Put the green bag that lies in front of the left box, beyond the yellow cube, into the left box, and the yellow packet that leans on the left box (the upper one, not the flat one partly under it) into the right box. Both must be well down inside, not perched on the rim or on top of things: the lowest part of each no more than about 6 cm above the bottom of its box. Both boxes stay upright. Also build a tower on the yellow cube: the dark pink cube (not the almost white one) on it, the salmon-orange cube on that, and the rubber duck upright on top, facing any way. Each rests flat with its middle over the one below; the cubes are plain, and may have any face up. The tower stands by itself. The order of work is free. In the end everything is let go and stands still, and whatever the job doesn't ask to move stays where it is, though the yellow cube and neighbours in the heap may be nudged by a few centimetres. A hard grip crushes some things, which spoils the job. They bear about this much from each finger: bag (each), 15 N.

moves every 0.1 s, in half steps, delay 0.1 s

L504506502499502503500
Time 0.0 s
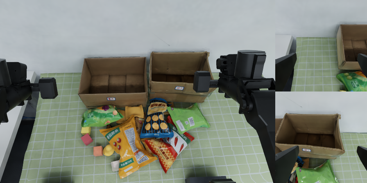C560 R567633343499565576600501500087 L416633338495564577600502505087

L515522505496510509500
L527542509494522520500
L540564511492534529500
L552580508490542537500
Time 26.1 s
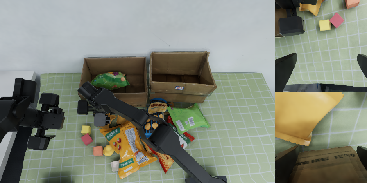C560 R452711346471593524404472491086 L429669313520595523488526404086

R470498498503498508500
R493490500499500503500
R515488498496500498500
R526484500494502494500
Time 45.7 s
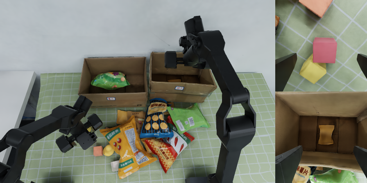C560 R550660372497593537600504498076 L446707308504600498423502436086

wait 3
L501504502501502502495
L505508504501504502495
L501520502498502501490
L498526501500500500490
L500530500500500500490
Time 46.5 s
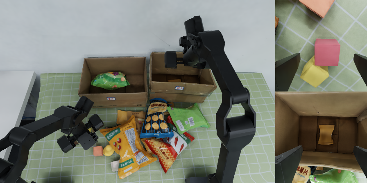C560 R550660372497593537600504498076 L446710309503600498423501436070

L499530498500500500495
L499526498500500500491
L497516499500500500493
L498508501500500500491
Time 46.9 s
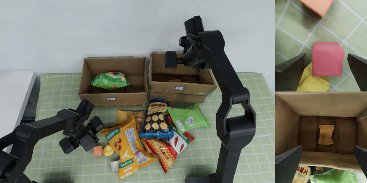C560 R550660372497593537600504498076 L446715309504600499423502437057

L500504500498500501490
L499502498499500503494
L498500501500500500490
L499502498500500500493
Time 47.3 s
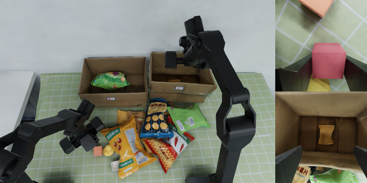C560 R550660372497593537600504498076 L446716309503600498422501437038

L499502498500500500490
L499502498500500500490
L498488501500498500495
L500476500500500500490
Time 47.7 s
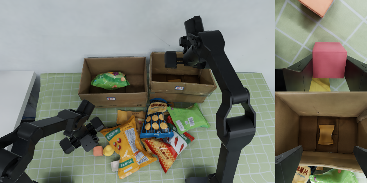C560 R550660372497593537600504498076 L446716309503600499423502437032

L501470502500500500495
L500470500500500500495
L500470500500500500495
L500470500500500500505
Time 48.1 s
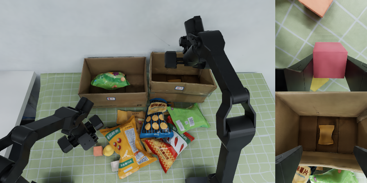C560 R550660372497593537600504498076 L446710309503600498423501437032

L500470500
L500474500
L501486502
L500496500
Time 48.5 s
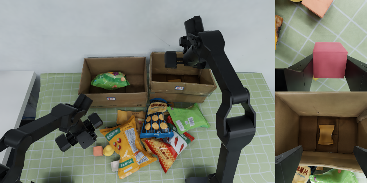C560 R550660372497593537600504498076 L446704309503600498423501437032

hold
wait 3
L495498522
L487496565
L482496577
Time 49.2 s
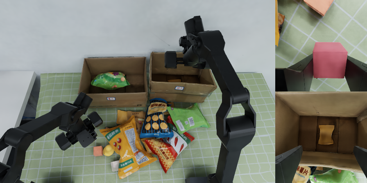C560 R550660372497593537600504498076 L445704312503600498423501436032

L487498543
L496502509
hold
hold
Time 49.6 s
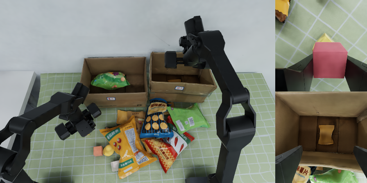C560 R550660372497593537600504498076 L443704320503600498423501437032

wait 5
L500508500
L503516501
L500514500
L500506500
L500504500
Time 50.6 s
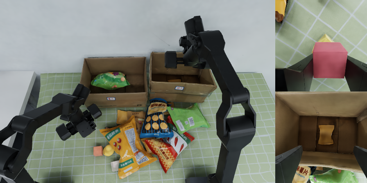C560 R550660372497593537600504498076 L443706320503600498423501437032

L498504501500500500530
L500502500500500500530
L500500500500500500520
hold
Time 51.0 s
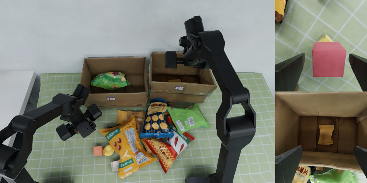C560 R550660372497593537600504498076 L443707320503600498423501437062

L499488498
L499476498
L500468500
L499468498
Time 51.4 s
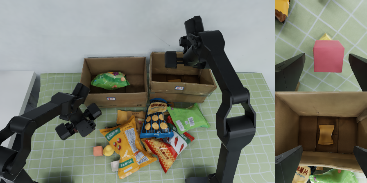C560 R550660372497593537600504498076 L443704320503600498423501437062

L500468500
L501474502
L501486502
hold
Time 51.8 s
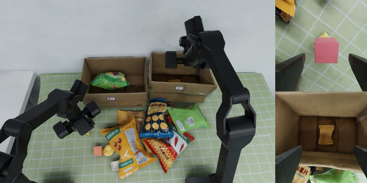C560 R550660372497593537600504498076 L443698320503600498423501437062

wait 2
L502500499
L504502495500494500500
L512504490501484497500
L517504485502476496500
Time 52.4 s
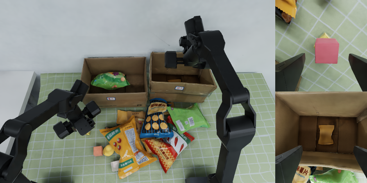C560 R550660372497593537600504498076 L444698319503600498424501435062

L521506480501472494500
L525506475500468493500
L527508471500462493500
L529508470499458491500
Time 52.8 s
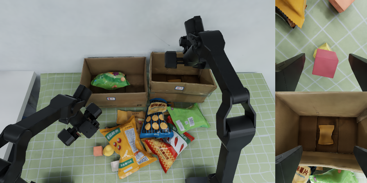C560 R550660372497593537600504498076 L448700315507600500439504421062

L528510466499456491500
L529510463498456489500
L527512464496456490500
L526512462495456492500
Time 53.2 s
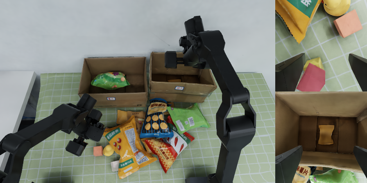C560 R550660372497593537600504498076 L454701309512599502466506406062

L523510465495456492500
L520508464495460492500
L518508468495464492500
L515508472496470493500
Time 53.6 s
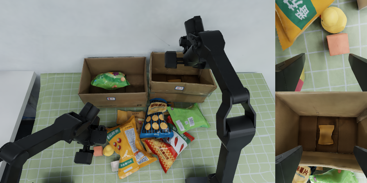C560 R550660372497593537600504498076 L458703302517599503495504400062

L511506476496474493500
L507506484495480496500
L504502491496488498500
L502500496
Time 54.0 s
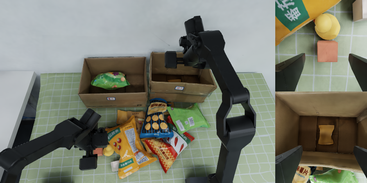C560 R550660372497593537600504498076 L460704298520598503511501401062

hold
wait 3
L502512499
L502524499
L502524499500498500500
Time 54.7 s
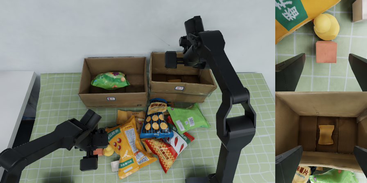C560 R550660372497593537600504498076 L460705298520598503511500401062

L500524500
L500528500
L498532501
L500530500
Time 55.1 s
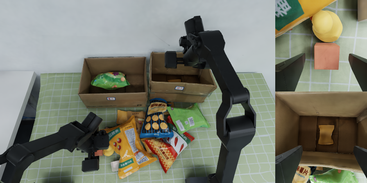C560 R550660372497593537600504498076 L461711298520598503512500401062

L500526500
L500516500500500500495
L500510500500500500495
L498504501501500502490
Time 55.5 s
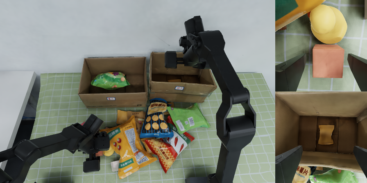C560 R550660372497593537600504498076 L461715298520598503512500401056

L499502498501500502490
L500500500500500500490
L500500500500500500490
L501500502500500500490
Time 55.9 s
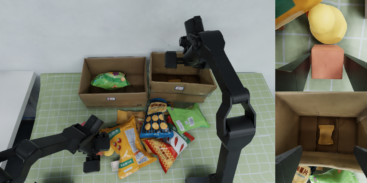C560 R550660372497593537600504498076 L461715297520598503512501401039

L498502501500500500490
L500488500500500500495
L500476500500500500490
L500470500500500500490
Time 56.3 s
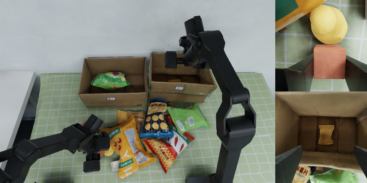C560 R550660372497593537600504498076 L461714298520598503512501401031

L499470498498500501495
L501470502500500500491
L500470500500500500495
L500470500502500499495
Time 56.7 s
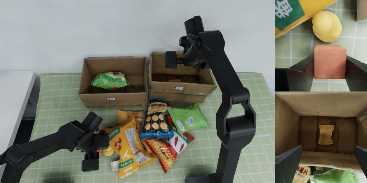C560 R550660372497593537600504498076 L461707298520598503512500401030

L497474499500500500495
L498484501500500500505
L500494500
hold
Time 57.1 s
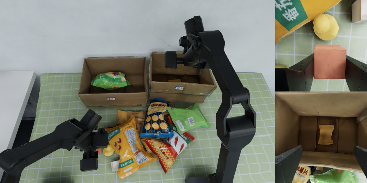C560 R550660372497593537600504498076 L461704297520598503512500401030

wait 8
L496496512
L483480541
L463458577
L442444595
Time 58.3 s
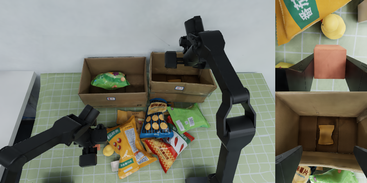C560 R550660372497593537600504498076 L458701303520598503513501401030

L427442595
L428448578
L449468546
L478486521
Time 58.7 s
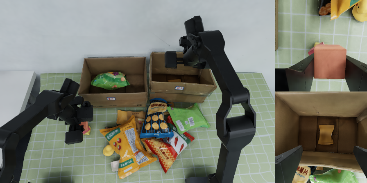C560 R550660372497593537600504498076 L445691320520598503512501401030

L496498505
hold
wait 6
L500512500
L500524500
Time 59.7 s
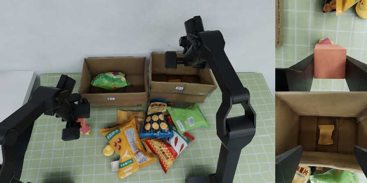C560 R550660372497593537600504498076 L444690322520598503512500401030

L502532499
L500528500
L500520500
L499514498
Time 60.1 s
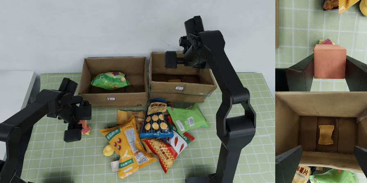C560 R550660372497593537600504498076 L444695322520598503512500401030

L499512498
L499510498
L500504500500500500534
L499502498500500500534
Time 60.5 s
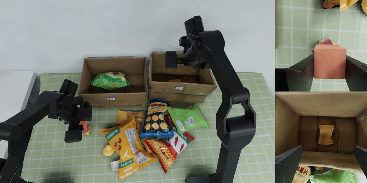C560 R550660372497593537600504498076 L444697322520598503512500401035

L499500498500500500523
hold
L500486500
L500474500
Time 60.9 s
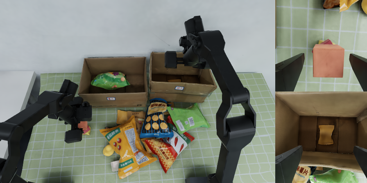C560 R550660372497593537600504498076 L444697322521598503512500401064

L499470498
L499470498
L500470500
L501470497
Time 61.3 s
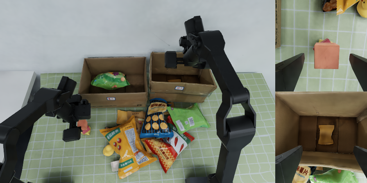C560 R550660372497593537600504498076 L444692322520598503512500401064

L499470498
L499476498
L500486500
L499496498
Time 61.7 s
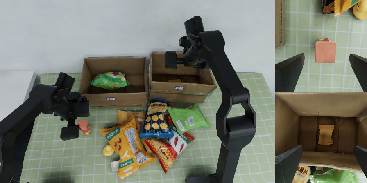C560 R550660372497593537600504498076 L444686322520598503512500401064

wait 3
L503502498
L514504496500494500500
L528512487500490500500
L538518481503484501500
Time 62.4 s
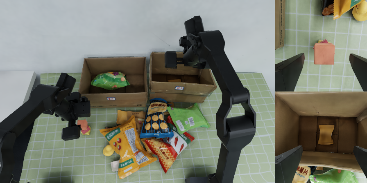C560 R550660372497593537600504498076 L446687321521598503514500401064

L545522474503480501500
L552524470503476498500
L558526464502474496500
L557528459504474495500
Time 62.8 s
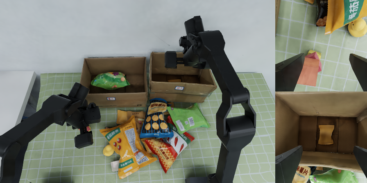C560 R550660372497593537600504498076 L455691315520598508528502404064

L554526454503474493500
L547526454503474493500
L542524455500474493500
L537520458500478493500
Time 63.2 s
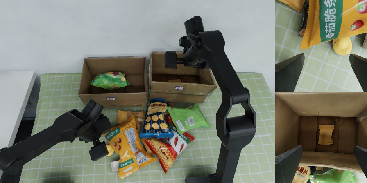C560 R550660372497593537600504498076 L466696307522597514545502411064

L529516463500482493500
L521512473500488493500
L509508485502492496500
L503504493
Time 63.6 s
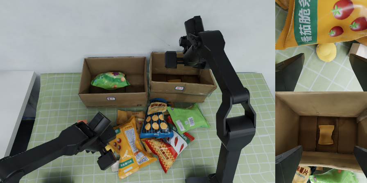C560 R550660372497593537600504498076 L471699300525596516555500416064

hold
hold
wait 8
L500512500
L501522502
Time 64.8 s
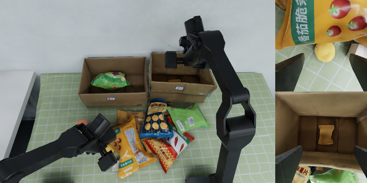C560 R550660372497593537600504498076 L471699299525595517555501417064

L498530501
L498530501
L498532501
L500530500
